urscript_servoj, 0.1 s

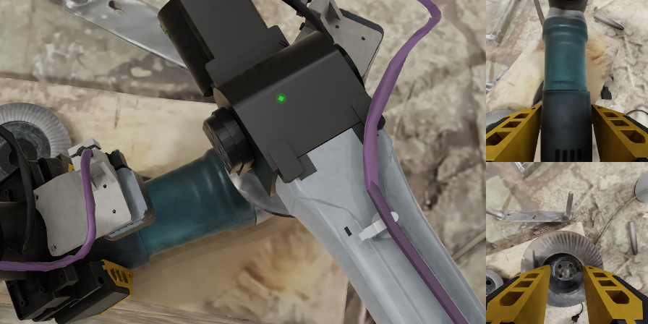R joints 31 138 140 -82 14 55, 445 -35 242, 26 -12 -96, -43 -90 0, 39. L joints -8 106 69 -32 33 53, 384 118 182, 22 -58 -78, -92 -38 2, 61. Camera 168 -1 1091, 29 1 -96, 1 -100 -1
servoj([0.5474, 2.4023, 2.4358, -1.4362, 0.2471, 0.9680]) # right
rq_move(147) # right
servoj([-0.1346, 1.8492, 1.2018, -0.5598, 0.5801, 0.9294]) # left
rq_move(86) # left

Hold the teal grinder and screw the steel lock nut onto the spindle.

servoj([0.5529, 2.3957, 2.4369, -1.4372, 0.2519, 0.9722]) # right
rq_move(134) # right
rq_move(199) # left
